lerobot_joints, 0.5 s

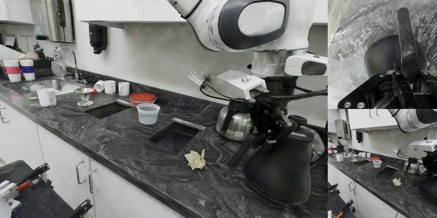R joints -29 18 -21 -106 7 134 1, 439 -508 169, 10 -14 -99, 83 56 0, 19. Camera 11 -469 369, 80 47 -36, 54 -84 8
{"j1.pos": -29.3, "j2.pos": 18.2, "j3.pos": -21.1, "j4.pos": -106.4, "j5.pos": 7.4, "j6.pos": 133.7, "j7.pos": 1.5, "grip.pos": 22}

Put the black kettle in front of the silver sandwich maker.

{"j1.pos": -32.0, "j2.pos": 29.3, "j3.pos": -21.3, "j4.pos": -93.5, "j5.pos": 10.6, "j6.pos": 129.9, "j7.pos": 5.6, "grip.pos": 0}
